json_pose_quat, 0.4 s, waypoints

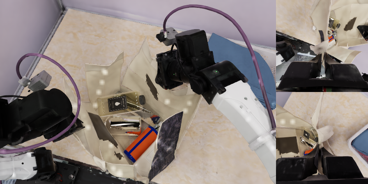R 331 4 226, 41 57 -71, 66 -72 -20, 7. L 122 181 262, 54 -15 -83, 51 -73 46, 7. Camera -11 -4 801, 44 9 -89, 24 -97 2
{"right": {"position": [0.331, 0.004, 0.226], "rotation": [0.221, -0.873, -0.301, -0.313], "gripper": 0.007}, "left": {"position": [0.122, 0.181, 0.262], "rotation": [0.169, 0.899, 0.327, 0.238], "gripper": 0.007}}

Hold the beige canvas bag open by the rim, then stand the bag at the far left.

{"right": {"position": [0.316, -0.009, 0.230], "rotation": [0.219, -0.869, -0.332, -0.296], "gripper": 0.046}, "left": {"position": [0.120, 0.178, 0.261], "rotation": [0.172, 0.903, 0.319, 0.232], "gripper": 0.000}}
